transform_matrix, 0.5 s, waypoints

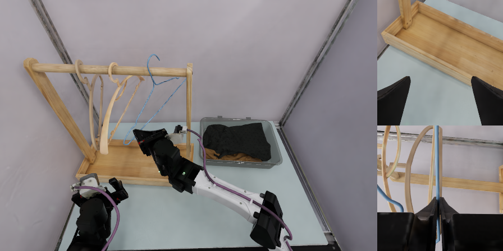R 387 222 378, 89 46 1, 5 -8 -100, 4. L 247 340 231, 92 31 -24, 35 -92 16, 88. Camera -44 53 887, 67 -2 -74, -2 -100 1
right matrix: 0.460 0.050 0.887 0.387 -0.883 -0.080 0.463 0.222 0.094 -0.996 0.008 0.378; gripper: 0.004
left matrix: 0.173 0.351 0.920 0.247 0.232 -0.922 0.309 0.340 0.957 0.161 -0.241 0.231; gripper: 0.088

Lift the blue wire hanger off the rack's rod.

right matrix: 0.458 0.059 0.887 0.381 -0.884 -0.077 0.461 0.224 0.096 -0.995 0.016 0.397; gripper: 0.000
left matrix: 0.172 0.351 0.920 0.247 0.232 -0.922 0.309 0.340 0.957 0.161 -0.240 0.231
